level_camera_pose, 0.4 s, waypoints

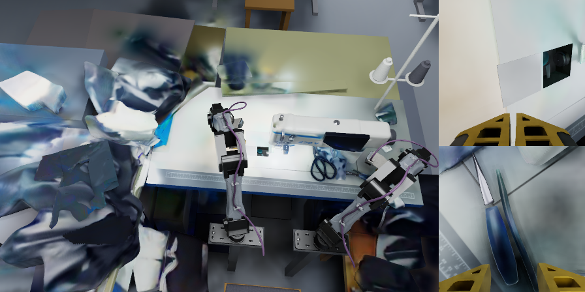R 629 1309 578, -21 93 32, 62 -13 77, 29. L 93 1322 715, 54 84 0, 83 -53 -15, 0. Camera 1369, 0 88 48, 100 0 0
R657827394479593532562487577029 L523831429554584500583447485000

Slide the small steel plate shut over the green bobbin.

R660827393479595522548490587029 L525830429555583500582445484000
